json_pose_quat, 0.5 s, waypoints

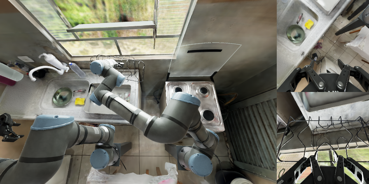R 676 238 365, 64 -13 -76, 21 98 1, 62. L 149 829 383, -1 0 -100, -77 -64 0, 88. Camera 145 -1 1083, 37 9 -93, 3 -100 -8
{"right": {"position": [0.676, 0.238, 0.365], "rotation": [0.346, 0.098, 0.932, -0.033], "gripper": 0.062}, "left": {"position": [0.149, 0.829, 0.383], "rotation": [0.001, 0.906, -0.423, -0.003], "gripper": 0.088}}

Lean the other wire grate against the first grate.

{"right": {"position": [0.682, 0.337, 0.339], "rotation": [0.370, 0.005, 0.929, -0.004], "gripper": 0.022}, "left": {"position": [0.149, 0.829, 0.382]}}
